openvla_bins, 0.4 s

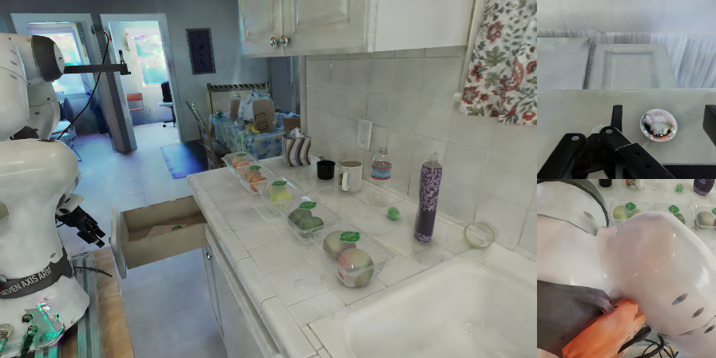R -622 228 1134, 46 72 51, -42 -33 85, 67. Camera 489, -6 -92 -38

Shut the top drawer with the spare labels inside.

150 127 138 128 128 128 197
